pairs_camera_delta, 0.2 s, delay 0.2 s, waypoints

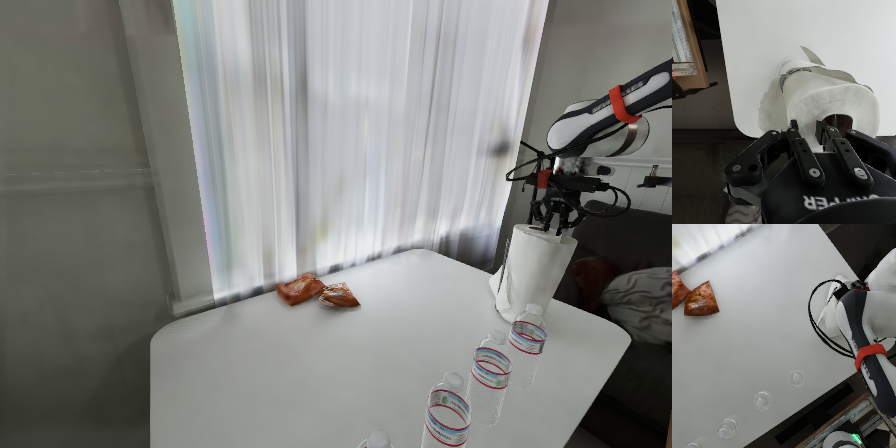R 619 29 774, 0 95 30, -55 -26 79, 27. Camera 533, 1 -96 -30

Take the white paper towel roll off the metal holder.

position x=+0 y=-115 z=-38 rotation rx=-0.2 ry=-0.1 rz=+0.2 grip=-27
